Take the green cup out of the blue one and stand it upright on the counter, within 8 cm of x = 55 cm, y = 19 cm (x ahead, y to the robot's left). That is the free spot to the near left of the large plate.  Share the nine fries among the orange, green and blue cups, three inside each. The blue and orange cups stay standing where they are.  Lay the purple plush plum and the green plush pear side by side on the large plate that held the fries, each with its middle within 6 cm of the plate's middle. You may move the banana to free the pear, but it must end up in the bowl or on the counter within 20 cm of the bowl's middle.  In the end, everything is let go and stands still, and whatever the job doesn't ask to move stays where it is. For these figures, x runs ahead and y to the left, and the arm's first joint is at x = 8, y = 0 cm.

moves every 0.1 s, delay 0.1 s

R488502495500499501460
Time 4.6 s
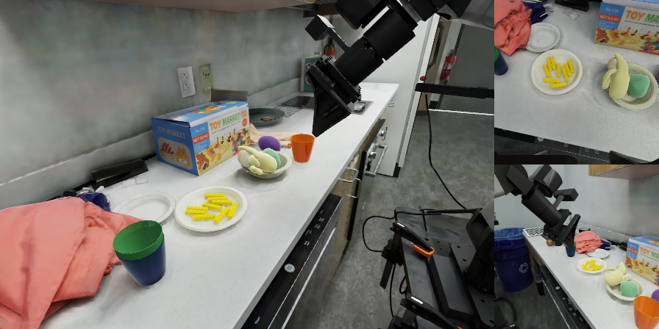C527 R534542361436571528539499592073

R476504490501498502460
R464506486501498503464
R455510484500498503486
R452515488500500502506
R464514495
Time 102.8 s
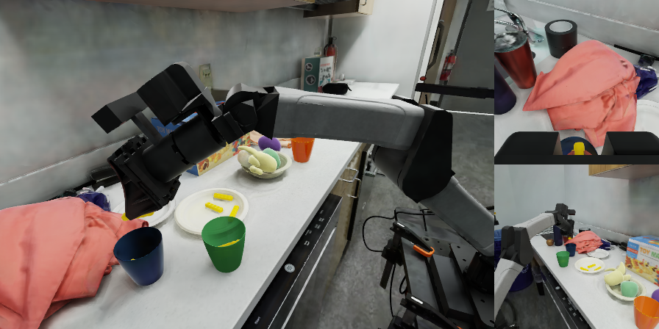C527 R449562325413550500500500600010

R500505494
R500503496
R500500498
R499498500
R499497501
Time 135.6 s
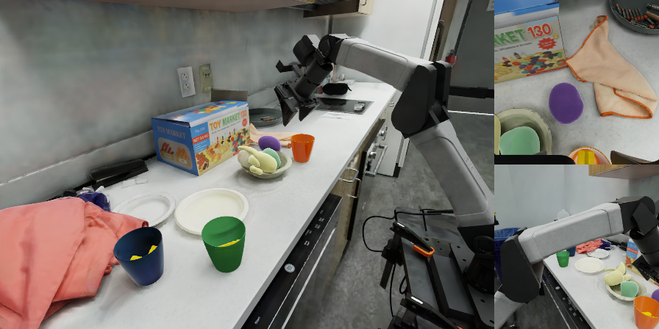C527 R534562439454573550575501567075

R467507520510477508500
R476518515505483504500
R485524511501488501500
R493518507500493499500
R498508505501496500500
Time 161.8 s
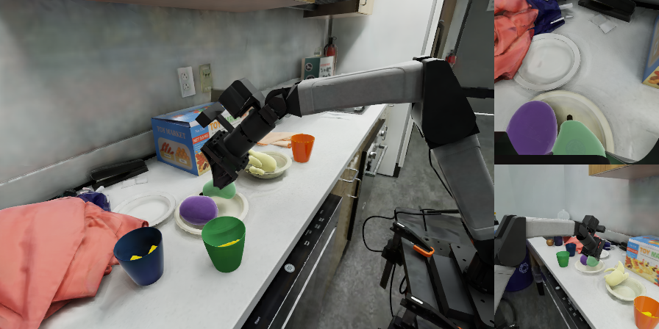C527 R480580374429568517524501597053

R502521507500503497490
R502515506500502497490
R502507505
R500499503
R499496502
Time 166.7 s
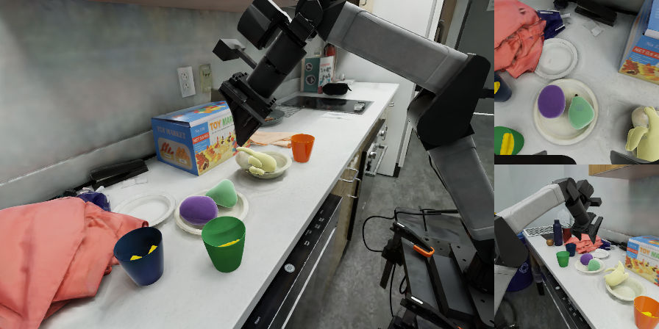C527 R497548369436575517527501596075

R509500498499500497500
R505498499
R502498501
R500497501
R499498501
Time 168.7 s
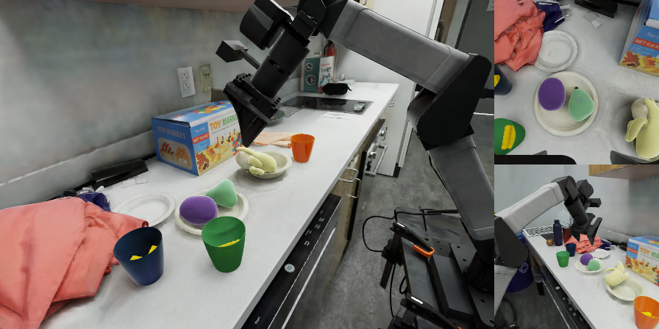C527 R500549368439578516527502596075

hold
hold
hold
hold
hold
hold
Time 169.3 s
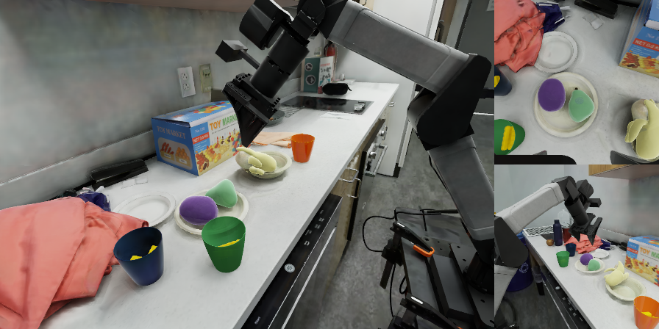C527 R500549368439577516527502596075

hold
hold
hold
hold
hold
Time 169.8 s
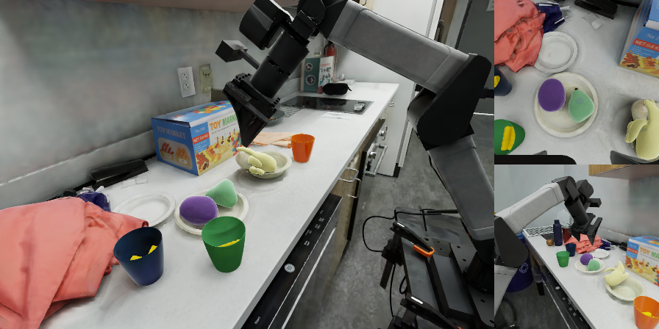C527 R500549368438577516527502596075

hold
hold
hold
hold
hold
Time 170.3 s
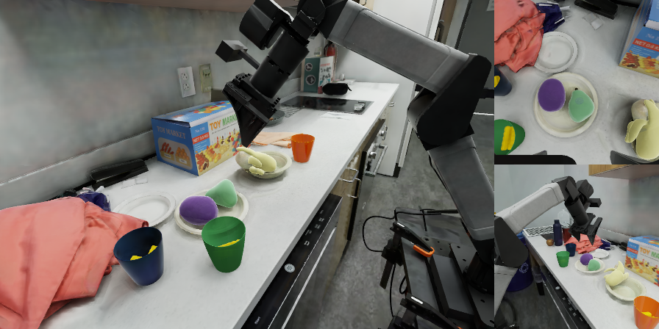C527 R500549368438577516527502596075

done
